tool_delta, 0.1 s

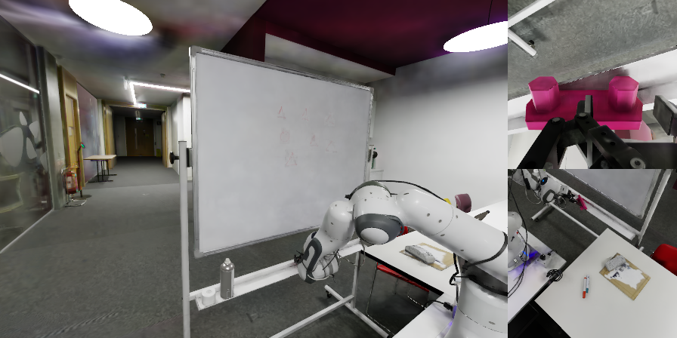R 304 680 1071, 0 76 64, -100 0 1, 66. Camera 659, 0 14 99, 100 -3 0

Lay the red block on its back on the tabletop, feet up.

R498506541497498497501
